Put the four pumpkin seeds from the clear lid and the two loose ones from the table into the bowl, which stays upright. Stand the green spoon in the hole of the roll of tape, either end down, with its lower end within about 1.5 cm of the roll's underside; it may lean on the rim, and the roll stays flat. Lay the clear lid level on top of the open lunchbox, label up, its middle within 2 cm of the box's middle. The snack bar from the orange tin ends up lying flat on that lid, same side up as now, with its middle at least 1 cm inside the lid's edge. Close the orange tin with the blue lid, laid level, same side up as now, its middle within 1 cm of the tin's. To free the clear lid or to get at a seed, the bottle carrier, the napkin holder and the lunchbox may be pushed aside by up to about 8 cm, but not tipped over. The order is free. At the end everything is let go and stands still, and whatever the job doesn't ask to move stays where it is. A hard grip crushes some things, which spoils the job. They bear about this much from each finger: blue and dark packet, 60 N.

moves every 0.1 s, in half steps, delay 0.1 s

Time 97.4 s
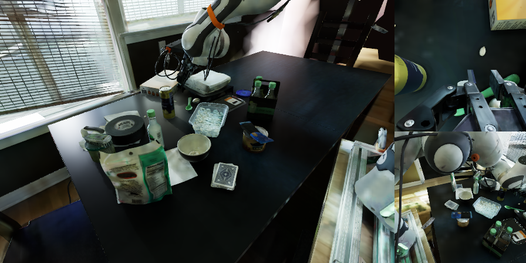C536 R471594473460589521544499590025e568489382

R488530536503508510500
R492530536503510508500
R494532536503510508500e480540507
R495530535502510507500
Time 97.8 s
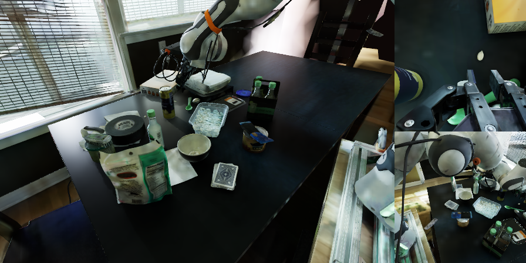C536 R470596476459588523547499588025e566492382

R493526528502508507500
R493522523502504505500
R496518520502502505500
R499518519502502505500
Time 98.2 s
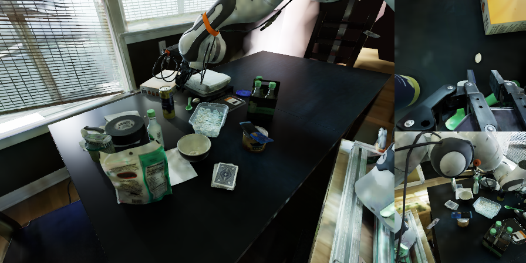C536 R469597477458588523549500587025e565494382

R500518517502502505500
R502518518
R500516515
R499512513
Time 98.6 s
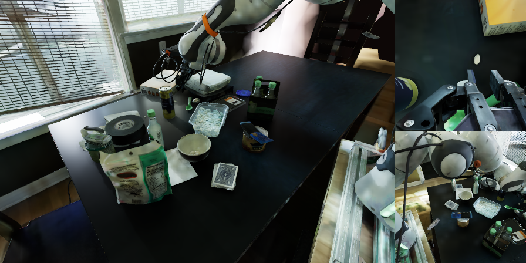C536 R469599478457587524550500587025e565495382

R499506508
hold
R500496500
R501494498
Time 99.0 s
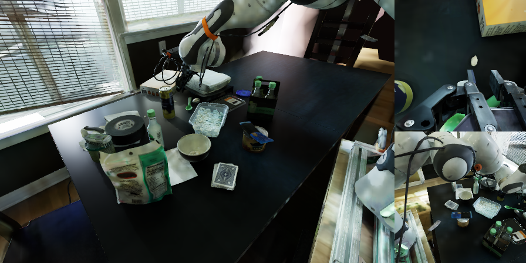C536 R469600480457587525550500587025e564497383

R501496496
R501498496
R502498494
R502498494
R502498494
R502498494
R502498494
R482516508
R462534521
R446548533
R449546532
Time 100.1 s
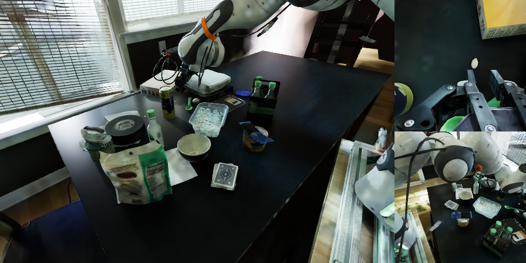C536 R466601480456587524549501587025e563500383

R458556531
R469560529
R475558525e468594494
R480552522e469586490
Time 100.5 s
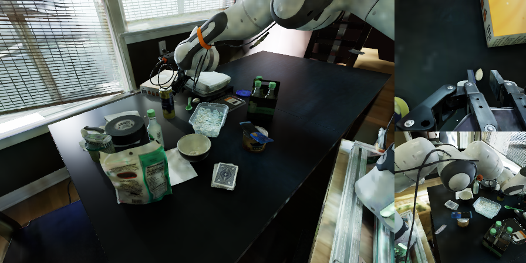C536 R462608483455586523549502587025e560510384

R480544518
R480536512
R484526509
R490522509
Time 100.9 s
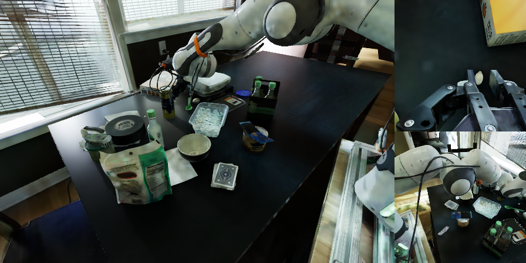C536 R461614484456586524550501587025e558517384

R493518508
R493516506
R494516504
R493518502
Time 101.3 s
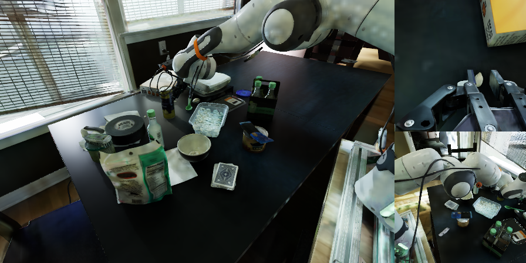C536 R461615485456586524550501587025e558520384

R493518502
R493518502
R493518502
R493516502
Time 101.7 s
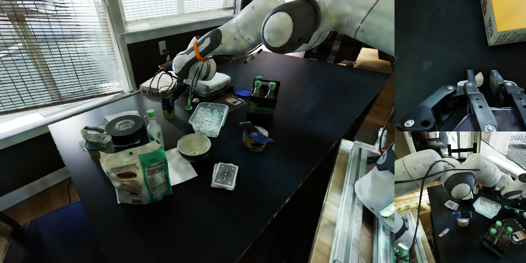C536 R461616485456586524550501587025e558521384

R493512502
R493510502e487520489
R494508500
R494508500
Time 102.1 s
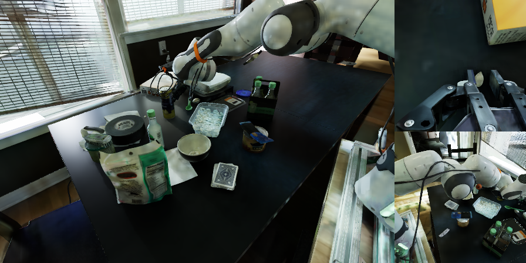C536 R461617485456586524550501586025e557522383

R492506499
R496506500
R500504504
R505502504
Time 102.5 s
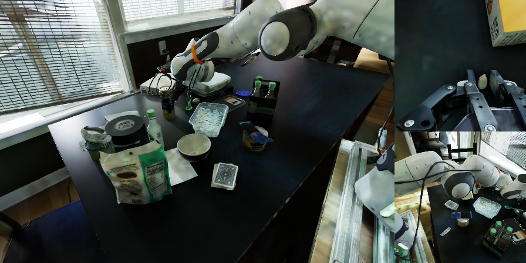C536 R459618485457587525549500587025e556524382

R505500504
hold
hold
hold
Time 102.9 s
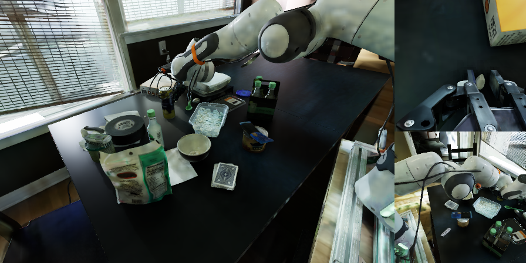C536 R460618485457587525549500587025e556524382

hold
R501502498
R501504498
R501504498500500500474
R501502498500500500474
R501502498500500500477
R501502498500500500487
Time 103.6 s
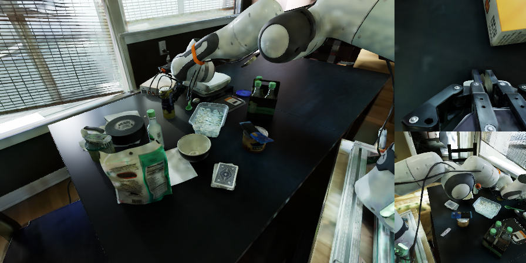C536 R460618485457587525549500587010e556524382

R501502498500500500490
R501502498500500500490
R501502498500500500490
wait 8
R501484498501496498490
R501466498501490496490
R501428498503480493490
R503394499503470488490
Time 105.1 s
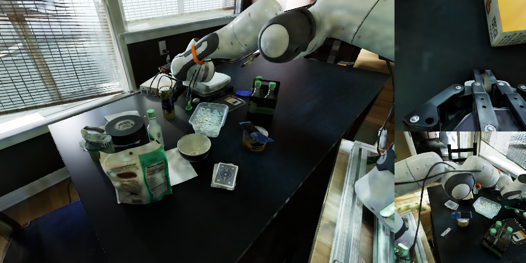C536 R459617485456587525547498588010e556522382

R507356494502460484490
R513332490503454482490
R519330467503452482490
R527338442504450480490
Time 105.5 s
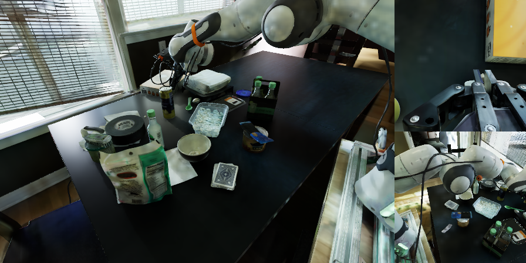C536 R458596485457588518528493596010e558512382

R535382415502454479490
R542420398502460479490
R548450390501464481490
R548472409500474483490
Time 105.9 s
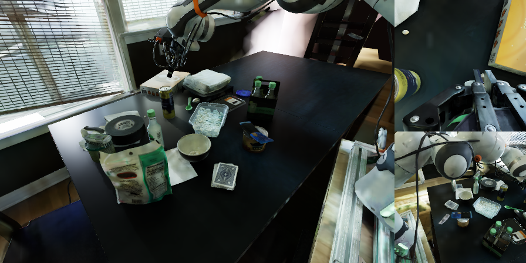C536 R459581475460591511506490599010e560496379

R550482410502474484490
R552488411504474484490
R551490404506472485490
R544488421506478490490
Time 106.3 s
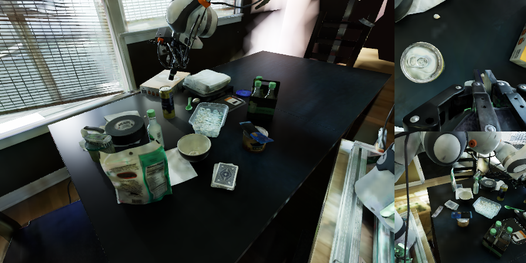C536 R462581462464593506492491599010e563485375

R545486419506478490490
R546486417507476488490
R548488409508472486490
R541486428508478490490
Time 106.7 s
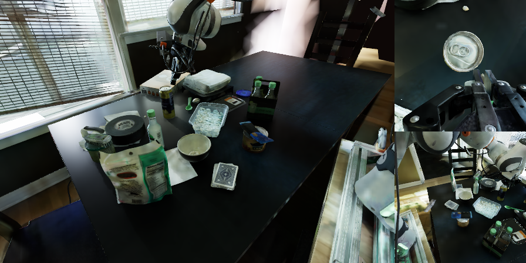C536 R466582449468595502479491597010e566476371

R542486426508478490490
R543486424508476490490
R544488414509472488490
R538486431508478490490
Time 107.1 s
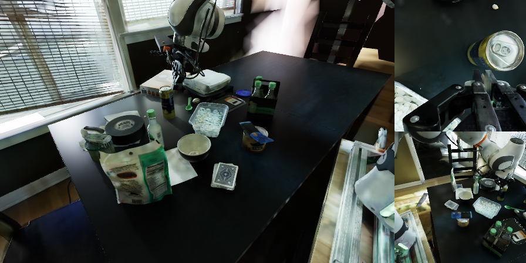C536 R469582437471596499466490594010e568470366

R539486429510478491490
R539486427510476491490
R542488420509472488490
R536486437508478490490
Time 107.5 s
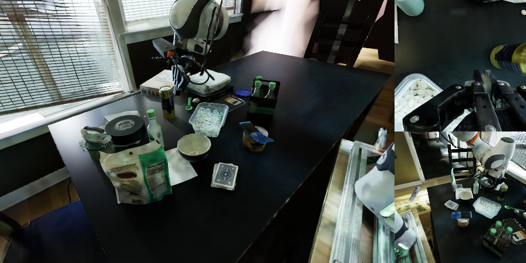C536 R473583423476597497453491588010e570464360

R536484435510478491490
R535486432510476491490
R539488423510472491490e531460460
R533486438509478493490
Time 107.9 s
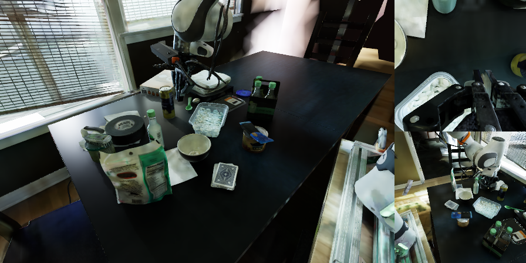C536 R476584413481598497443492582010e572461356

R533486438509478493490
R537486437507476492490
R539486429508472490490
R532486446507478492490
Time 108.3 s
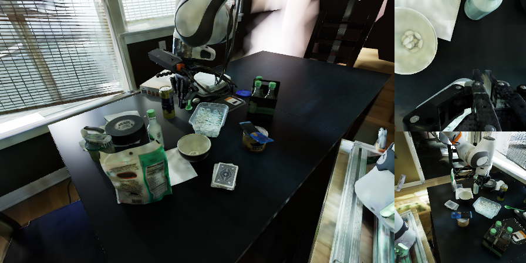C536 R479584400485599496433493573010e574457352

R532492441509478493490
R532498440509476493490
R534504430510472491490
R528502446509478493490
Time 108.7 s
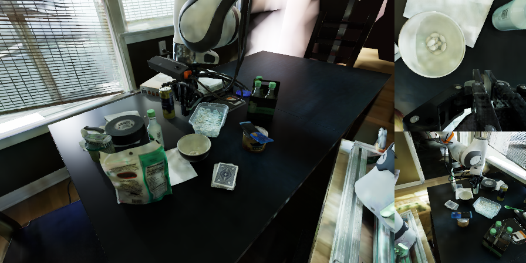C536 R483586389490599495423495564010e576455348

R523516453509476493490
R520532461509474493490
R521548459509472493490
R514542471507478494490
